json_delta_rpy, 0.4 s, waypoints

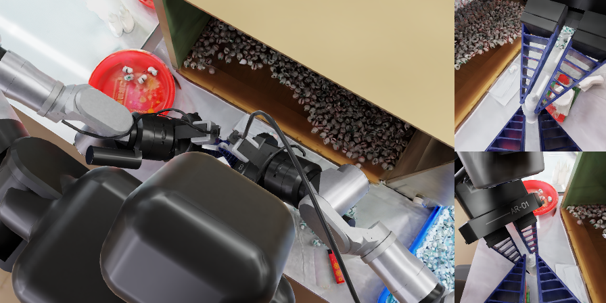R 254 68 122, 1 83 -55, 100 -1 0, 16. L 254 69 84, 43 -69 -59, -85 -53 1, 17. Camera 87 -45 1139, 15 10 -98, 54 -84 0

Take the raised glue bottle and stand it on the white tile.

{"right": {"position": {"x": 0.6, "y": -6.8, "z": 3.6}, "rotation": {"roll": 0.0, "pitch": -0.1, "yaw": -0.1}, "grip": 0.33}, "left": {"position": {"x": -0.1, "y": 0.2, "z": 0.2}, "rotation": {"roll": 0.0, "pitch": -0.1, "yaw": 0.0}, "grip": 0.10}}
